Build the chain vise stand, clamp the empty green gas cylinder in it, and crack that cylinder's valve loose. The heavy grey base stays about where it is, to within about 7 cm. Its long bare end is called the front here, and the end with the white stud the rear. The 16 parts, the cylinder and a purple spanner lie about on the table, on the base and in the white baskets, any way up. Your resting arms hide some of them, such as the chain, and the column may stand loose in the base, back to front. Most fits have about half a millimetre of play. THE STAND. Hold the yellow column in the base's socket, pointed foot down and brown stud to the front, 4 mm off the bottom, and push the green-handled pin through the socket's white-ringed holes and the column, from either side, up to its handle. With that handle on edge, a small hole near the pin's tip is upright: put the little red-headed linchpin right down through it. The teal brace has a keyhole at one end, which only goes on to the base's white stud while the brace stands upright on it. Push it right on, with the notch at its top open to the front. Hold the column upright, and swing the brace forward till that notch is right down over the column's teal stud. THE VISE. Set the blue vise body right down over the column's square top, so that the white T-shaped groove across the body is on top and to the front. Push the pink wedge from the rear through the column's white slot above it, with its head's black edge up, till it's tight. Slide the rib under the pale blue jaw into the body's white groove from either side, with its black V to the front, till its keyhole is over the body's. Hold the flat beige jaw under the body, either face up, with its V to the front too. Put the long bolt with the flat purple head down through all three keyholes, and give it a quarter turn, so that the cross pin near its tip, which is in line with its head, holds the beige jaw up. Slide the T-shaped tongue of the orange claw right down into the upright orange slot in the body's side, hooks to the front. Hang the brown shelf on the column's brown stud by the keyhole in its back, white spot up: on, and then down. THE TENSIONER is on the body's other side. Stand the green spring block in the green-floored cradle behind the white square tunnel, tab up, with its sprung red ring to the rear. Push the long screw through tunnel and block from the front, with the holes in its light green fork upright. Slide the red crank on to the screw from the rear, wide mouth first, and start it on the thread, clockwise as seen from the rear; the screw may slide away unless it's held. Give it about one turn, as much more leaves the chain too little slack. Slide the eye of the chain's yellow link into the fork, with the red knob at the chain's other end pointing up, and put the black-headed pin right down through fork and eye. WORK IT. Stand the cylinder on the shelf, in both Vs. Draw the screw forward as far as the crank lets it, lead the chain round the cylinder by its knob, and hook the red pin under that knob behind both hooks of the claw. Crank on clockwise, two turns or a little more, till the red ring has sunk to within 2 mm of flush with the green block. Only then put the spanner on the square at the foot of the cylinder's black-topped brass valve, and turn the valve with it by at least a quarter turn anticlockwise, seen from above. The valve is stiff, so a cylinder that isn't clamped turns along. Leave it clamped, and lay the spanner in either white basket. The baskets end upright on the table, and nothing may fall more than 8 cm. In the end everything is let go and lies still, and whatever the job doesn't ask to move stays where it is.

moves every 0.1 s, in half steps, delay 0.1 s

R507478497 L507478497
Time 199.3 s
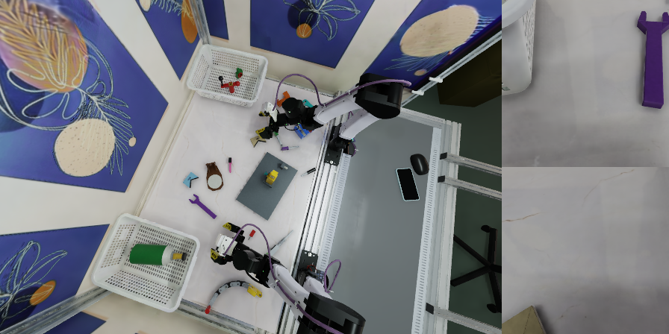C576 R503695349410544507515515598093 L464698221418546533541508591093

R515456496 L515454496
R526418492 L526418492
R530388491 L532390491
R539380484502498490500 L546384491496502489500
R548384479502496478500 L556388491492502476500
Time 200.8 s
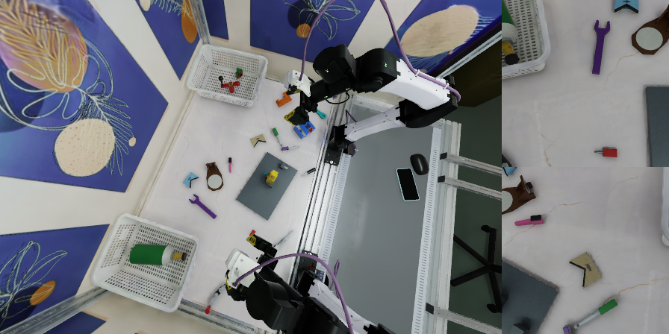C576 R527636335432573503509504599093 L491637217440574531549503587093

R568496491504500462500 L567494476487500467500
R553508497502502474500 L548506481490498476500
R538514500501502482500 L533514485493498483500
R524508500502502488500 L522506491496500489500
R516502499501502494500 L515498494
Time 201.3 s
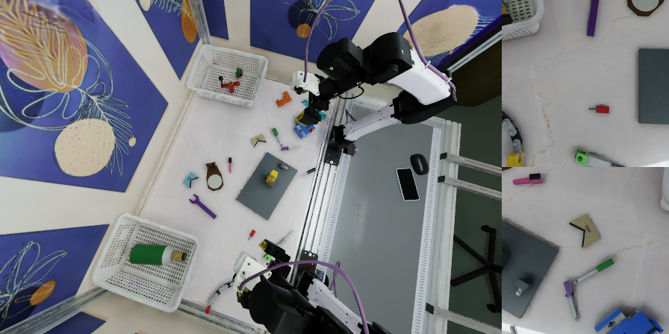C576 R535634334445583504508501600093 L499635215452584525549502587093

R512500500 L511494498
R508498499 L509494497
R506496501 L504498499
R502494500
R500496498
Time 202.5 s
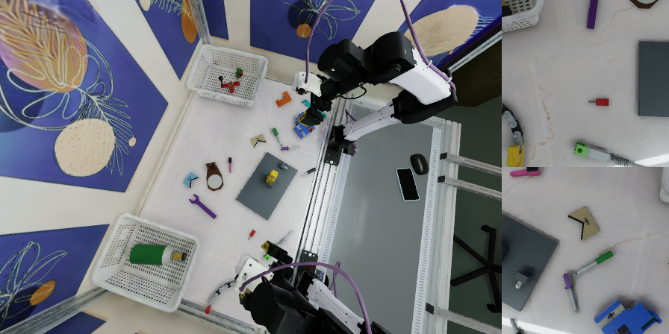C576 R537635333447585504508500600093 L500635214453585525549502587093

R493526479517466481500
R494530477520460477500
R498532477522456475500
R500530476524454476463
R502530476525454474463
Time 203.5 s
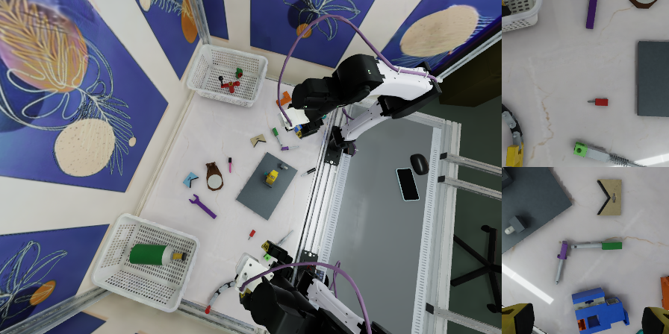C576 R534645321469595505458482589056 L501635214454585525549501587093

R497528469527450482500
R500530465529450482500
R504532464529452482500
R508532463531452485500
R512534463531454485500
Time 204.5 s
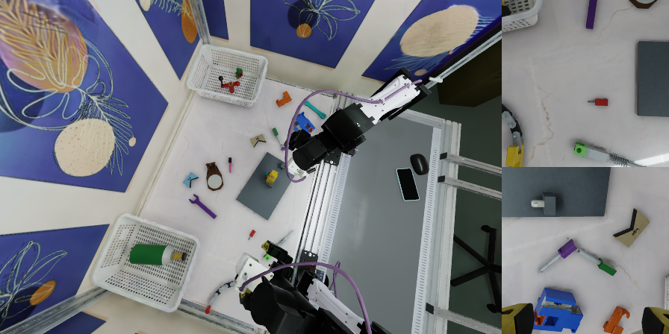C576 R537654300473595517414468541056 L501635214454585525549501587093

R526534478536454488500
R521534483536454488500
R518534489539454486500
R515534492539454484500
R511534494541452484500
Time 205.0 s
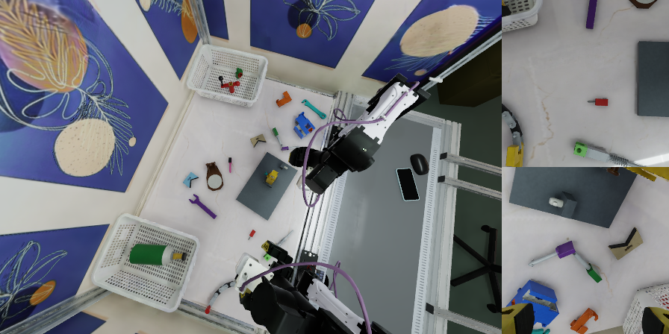C576 R541658293469592524406466510056 L501635214454585525549501587093

R511536498541452482500
R508536499543452483500
R502538498543452483500
R498540498543452485500
R491544492543450487500
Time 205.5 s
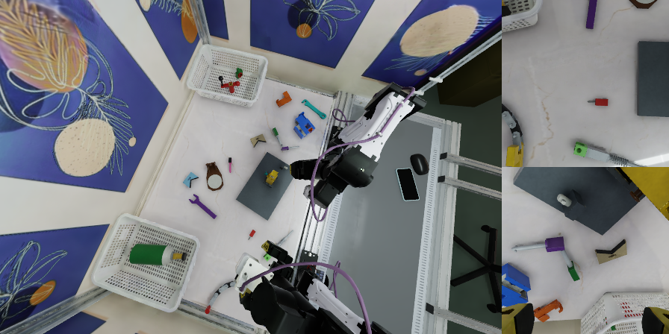C576 R542663289467589532406473478056 L501635214454585525549501587093

R484546485542450491500
R475550478541450495500
R472552475541450499500
R467556476540450502500
R463556476542452505500
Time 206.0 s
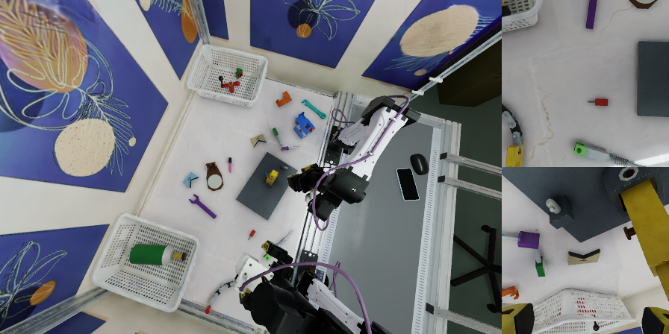C576 R540671283459582539416483448056 L501635214454585525549501587093

R461556475541454509500
R463554478541458509500
R470544485535466508500
R475536492531470509500
R478532496529476509500
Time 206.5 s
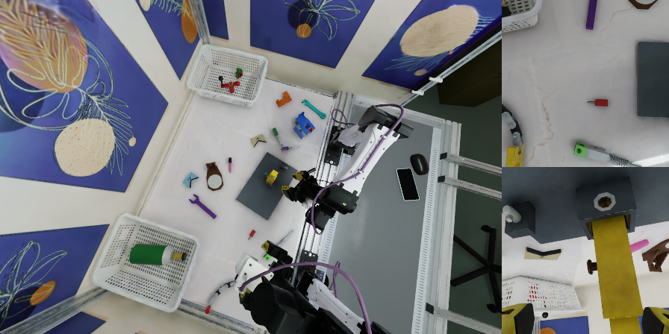C576 R534680277445573540432489427056 L500635214453585525549501587093

R484532499529478507500
R486530500527482506500
R489526504526484504500
R491526507526486504500
R493526507526486504500
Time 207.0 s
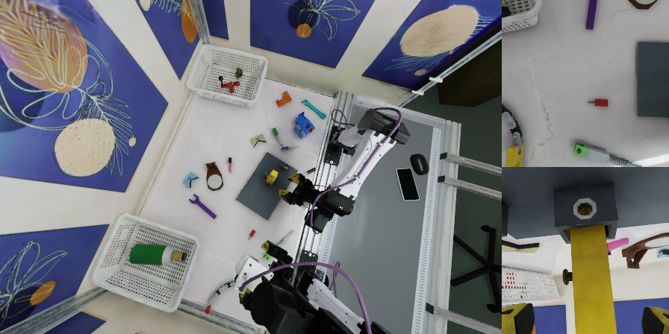C576 R531683275437566540440491420056 L500635214453585525549501587093

R493530507528486505500
R494526509526488502500
R496520512522490500500
R500516514518494499500
R501514516518494499500
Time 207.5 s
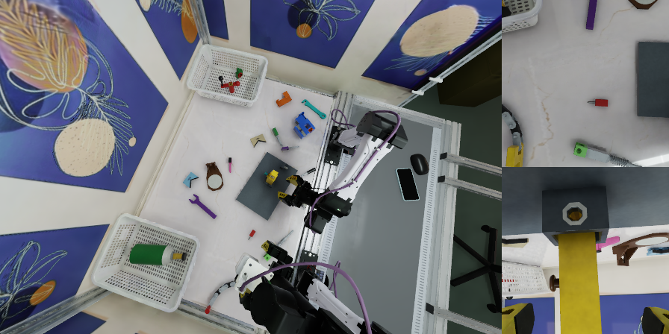C576 R530685274433562540444493417056 L500635214453585525549501587093

R503514519519496497500
R503516519519496497500
R504512515515496496500
R504510511511498498500
R501502506506500499500
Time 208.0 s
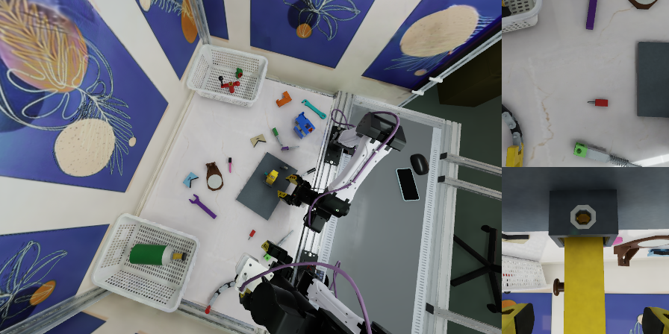C576 R530687275432560542446498416056 L500635214453585525549501587093

hold
hold
hold
R502498502
hold
R490508509
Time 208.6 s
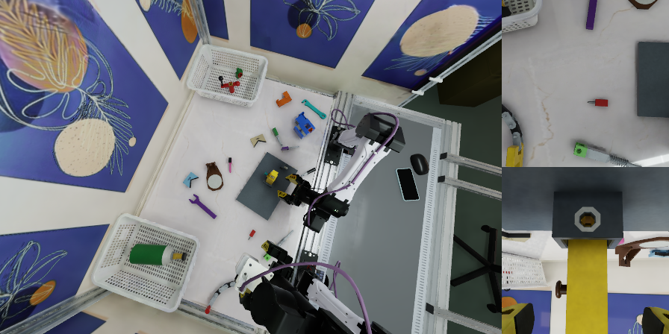C576 R530687276432559543446500416056 L500635214453585525549501587093

R480518513500498500500
R471526518
R465530517
R462522510493498505500
R467514501491498507500
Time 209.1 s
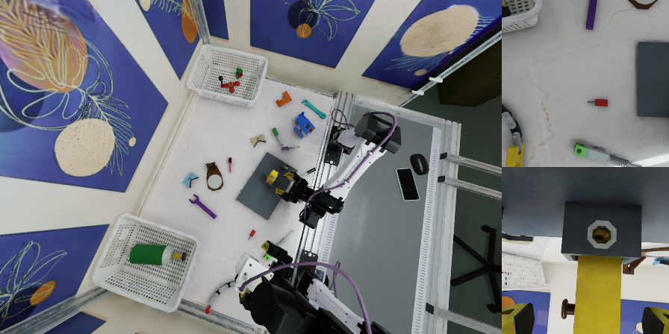C576 R528691279433559545447504415056 L500635214453585525549501587093

R472510497491498507500
R472508497491498507500
R473508502491500507500
R475508504491500507500
R475508504491500507500
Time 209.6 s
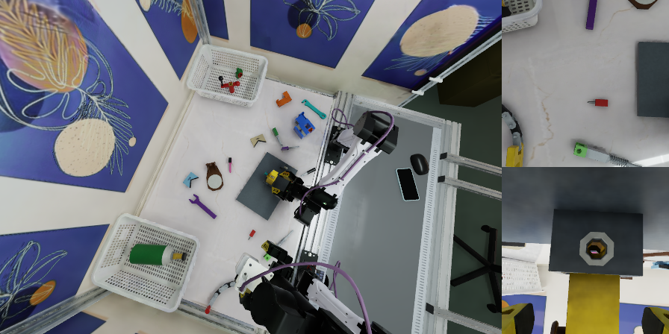C576 R524694280432559544448504414056 L500635214453585525549501587093

R478504500491500507500
R480500499491500507500
R485496495491500507500
R488496496491502505500
R488496498493502505500
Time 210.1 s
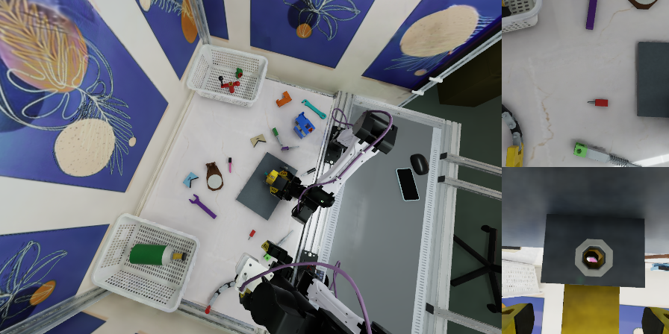C576 R523695281432559543449503414056 L500635214453585525549501587093

R490496498493502505500
R490496498493502505500
R494496499493500503500
R496496499
R498496500
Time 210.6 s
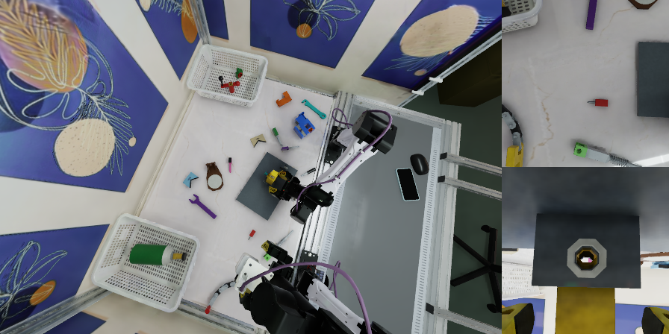C576 R521696281431559542448501414056 L500635214453585525549501587093

R498492498
R500492498
R502494498
R502496500
hold
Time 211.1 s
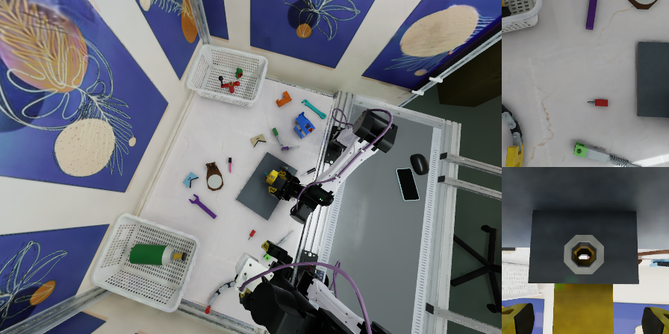C576 R521695280431559541448499414056 L500635214453585525549501587093

hold
hold
R500502498500500500460
R500502498500500500460
R500502498500500500463
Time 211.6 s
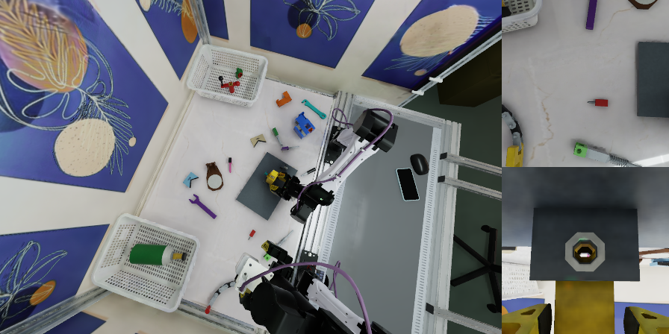C576 R521695281430559541448499414034 L500635214453585525549501587093

R500502498500500500471
R500502498500500500471
R500502498500500500471
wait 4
R500484500
R500468500
R500452500
R500436500498502500490
R496428497492504501490
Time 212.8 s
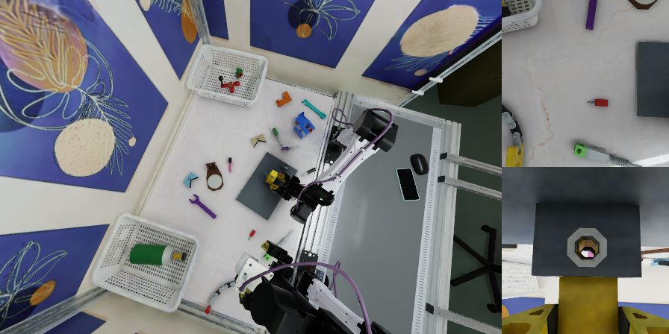C576 R521694281431559542448500414030 L500635214453585525549501587093

R495430495488506502490
R493442493486508502490
R493452491482510501490
R493458491482512501490
R493460491480512501490
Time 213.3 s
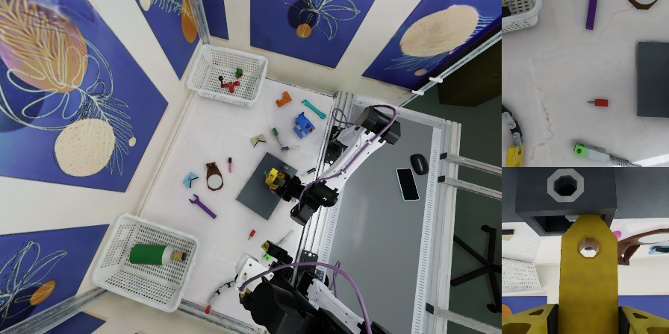C576 R520686279432562540446495416030 L500635214453585525549501587093

R493462495482512501490
R492464499482512501490
R492466499482512501490
R490464496482512501490
R488462496481514503490
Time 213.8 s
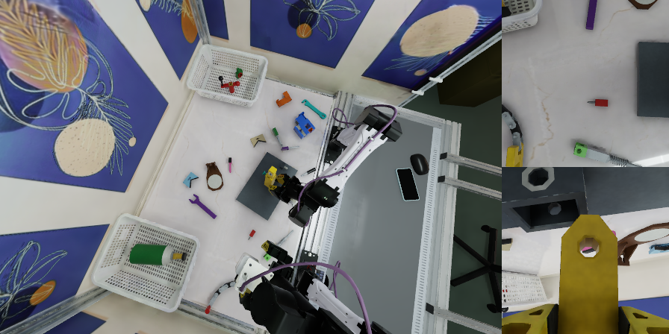C576 R519683277435567536441487420030 L500635214453585525549501587093

R489462494481514503490
R490466496481514503490
R490468496481514503490
R490470496482514501490
R488470496482514501490
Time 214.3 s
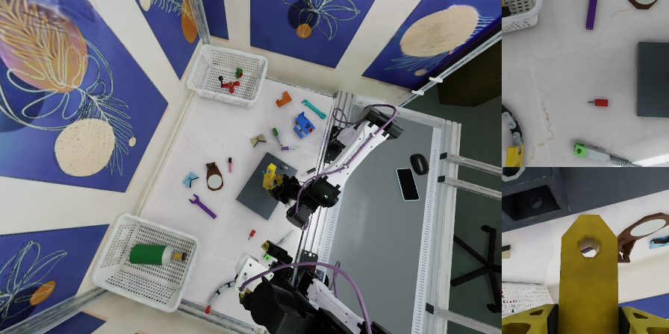C576 R517679275437571533436478426030 L500635214453585525549501587093

R488470496481514503490
R488474496484514501490
R490476496484514501490
R488474496484514501490
R487478496484514501490
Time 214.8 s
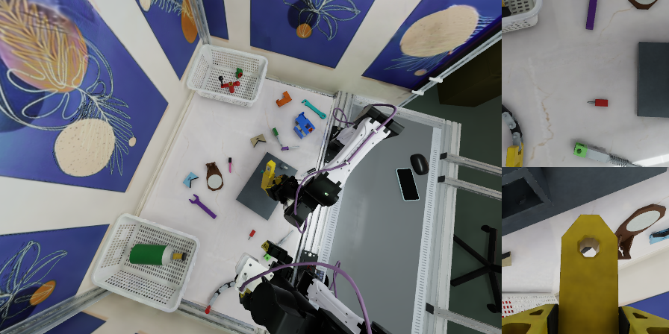C576 R515675274439574529432470434030 L500635214453585525549501587093

R487480496484516501490
R487480496484516501490
R487484494484516501490
R487486496486516500490
R485490495486516500490
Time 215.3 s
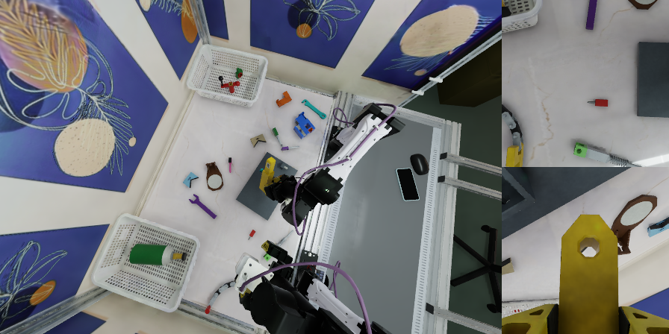C576 R513670273440576526427462442030 L500635214453585525549501587093

R483490495486516500490
R485492495486516500490
R485490495486516500490
R483490495486516502490
R482490497486516502490
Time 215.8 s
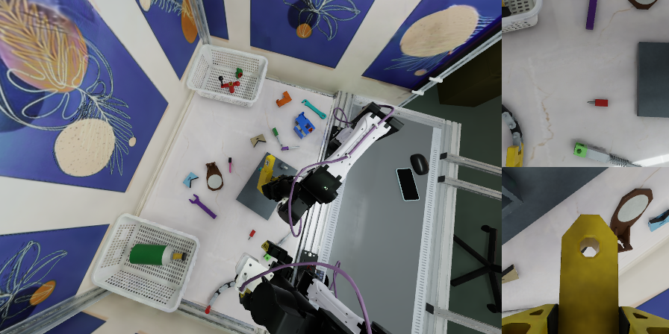C576 R511667273442578524423457452030 L500635214453585525549501587093

R480492497486518502490
R480492497488518502490
R480492497488518502490
R484496497490514500490
R488498498494510501490
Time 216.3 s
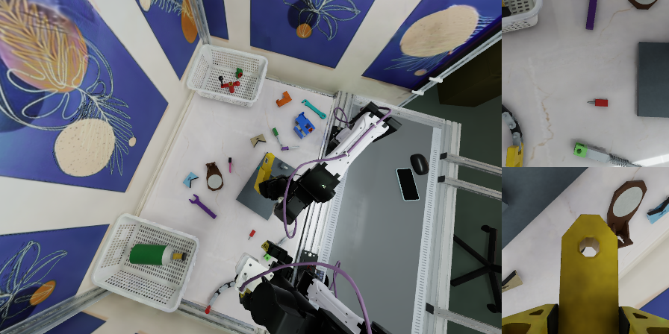C576 R509665273442578523420452462030 L500635214453585525549501587093

R492502497496506499490
R493502495
R493502495
R491502494
R492502497
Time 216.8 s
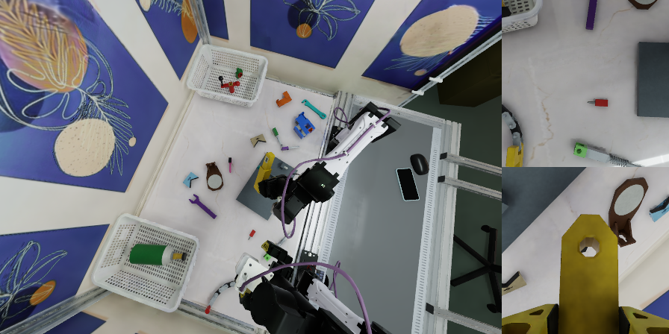C576 R509665273443579523419452465030 L500635214453585525549501587093

R494502499
hold
hold
R494494499496504501490
R492492501493508503490
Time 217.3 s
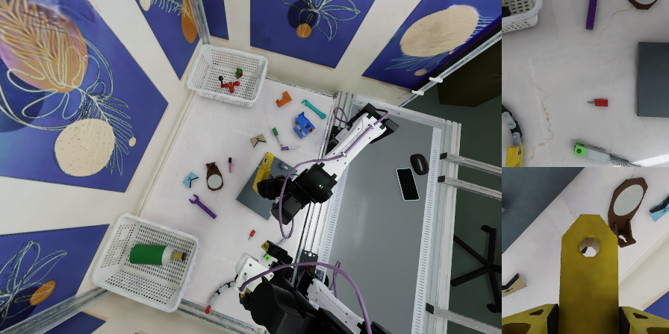C576 R508665273444579523419452466030 L500635214453585525549501587093

R488490502491512505490
R487490504489514504490
R487490506489514504490
R487490506489514502490
R487488508489516502490
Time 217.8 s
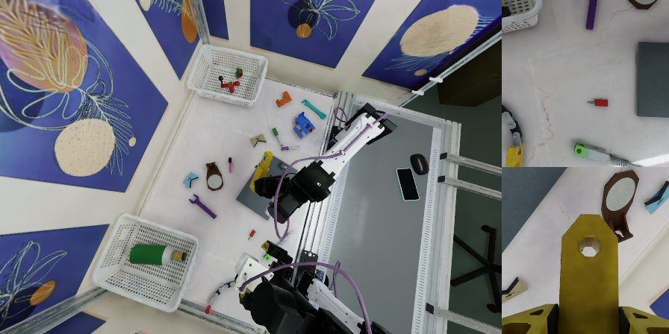C576 R505663273443579523418448476030 L500635214453585525549501587093

R485488506489516504490
R487490508491516505490
R489490508491514505490
R486488510491514505490
R484486512491516505490
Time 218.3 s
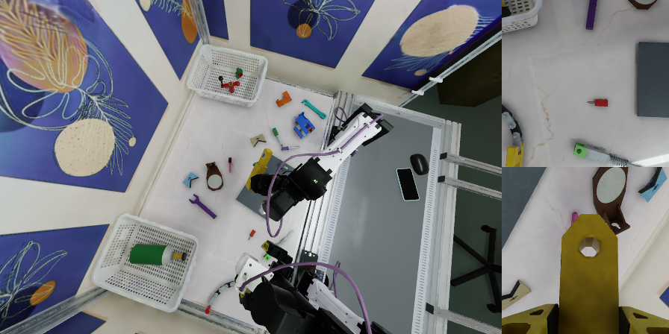C576 R501660275443579523418444488030 L500635214453585525549501587093

R480482513489518506490 L501508516497502508500
R479480515487518508490 L501514533491506515500
R479474519487520508490 L503524555490510527500
R476468522484522510490 L500526561488506537500
R473458526480524511490 L498522564490502547500
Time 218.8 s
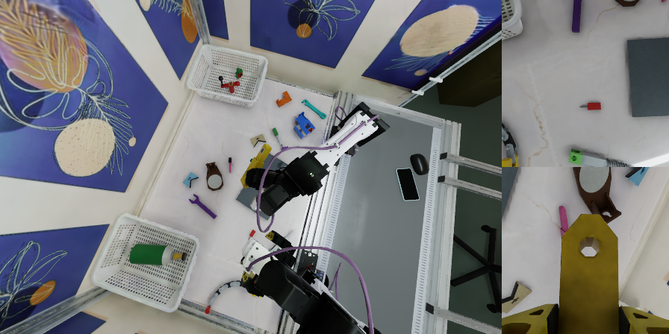C576 R497655278442578524420440502030 L503639222453584527558507581093

R474454532478524511490 L491514565494498552500
R482464525481518507490 L484502546499492546500
R484462526477518506490 L480500545500490547461
R484462526473518506490 L483500552500492549461
R486468522475516504490 L487502544499494542480
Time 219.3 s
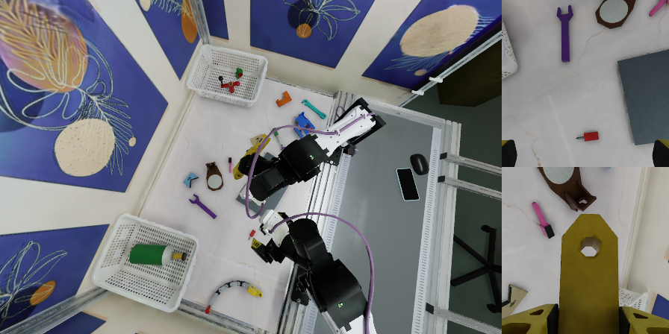C576 R492646284440577522426436522030 L507645236438573528562525574065

R483482519469518501490 L487506553497496544500
R484498514466518496490 L484510558494496548500
R485508504470514495490 L486512548493496541500
R480532497469516491490 L489514555491500543500
R477548490467520489490 L486510559490502547500
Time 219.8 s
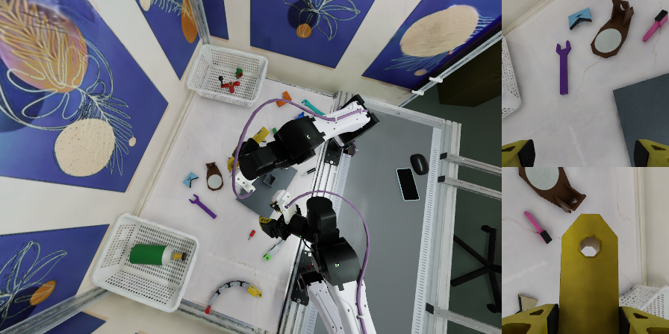C576 R488642290442580516431441542030 L509649249425559530560541569055

R480544487471516491490 L488506547491502541500
R478558486473520490490 L492510551489502543500
R476566486471522489490 L491506553491502545500
R476568484475520490490 L494506550491502543500
R472586485476522486490 L498510552489504543500
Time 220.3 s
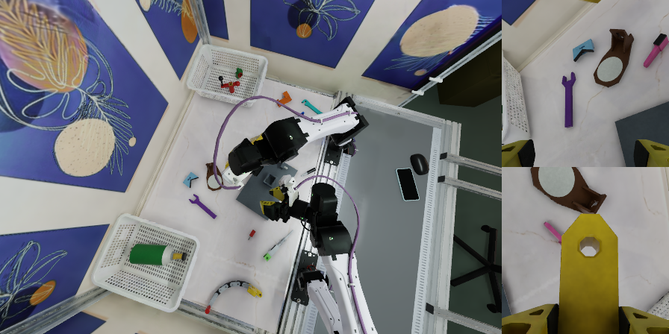C576 R485651291451586512434454559030 L509654261417545533555556562055

R468592483478524486490 L497504554493504543500
R469584481477524490490 L500502553493504541500
R472584483479524491490 L502508561493506543500
R476582484481524491490 L505506568493506545500
R478566484483518493490 L505502558494504539500
